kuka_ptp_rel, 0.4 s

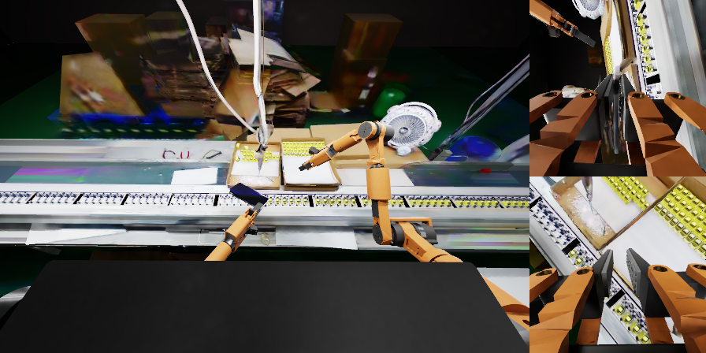R joints 141 -85 -93 -72 29 101 -39, 593 -179 304, 32 39 -87, 76 -65 -1, 18. L joints -62 -93 152 -116 63 40 53, 392 19 289, 83 -44 -35, -30 16 -94, 7. Torso joints 22. Base. Camera 55 -2 921, 61 0 -79, 0 -100 1

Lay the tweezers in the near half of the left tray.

R: PTP_REL {A1 1.34, A2 3.65, A3 2.89, A4 -4.84, A5 2.41, A6 6.71, A7 -0.30}
R: GRIP(18.6)
L: GRIP(0.0)
